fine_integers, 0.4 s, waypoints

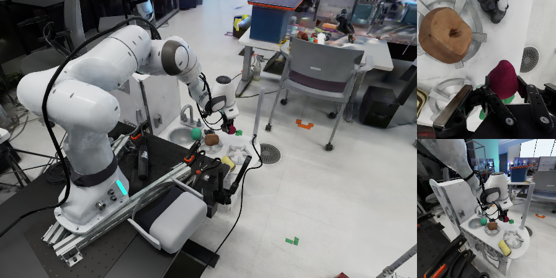R 718 -84 93, 23 -3 -97, 97 8 22, 47. Camera -253 -527 984, 63 38 -67, 51 -86 0
71844,-8353,9331,19996,21689,1997,4687

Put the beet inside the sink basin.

70834,-8322,9803,19880,21864,1850,668
